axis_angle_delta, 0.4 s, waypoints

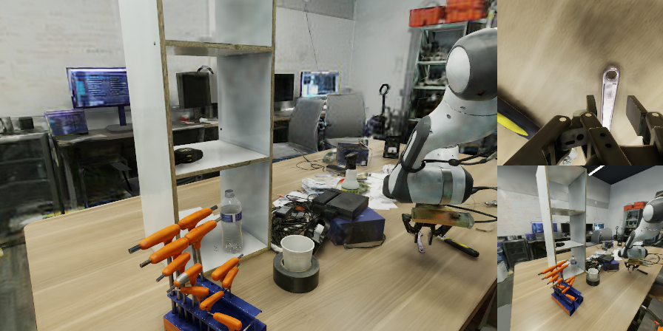R 458 -510 34, 10 -23 -97, 83 55 -5, 36. Camera 90 445 543, 78 -56 -29, -59 -81 0

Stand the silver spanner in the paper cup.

position: 0.8 -1.0 -1.8; rotation: -0.36 -0.41 -0.84 0.9; gripper: 3.7
